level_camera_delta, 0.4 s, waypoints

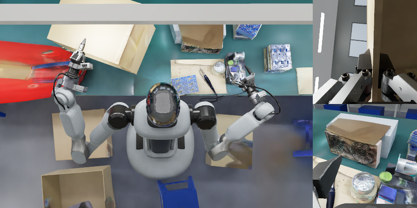R 474 1376 416, -37 26 89, 92 0 39, 98. L -346 1101 474, 36 -17 92, 13 98 13, 5. Camera 1600, 0 99 15, 100 0 0

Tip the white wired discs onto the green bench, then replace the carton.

L542522547501503501495
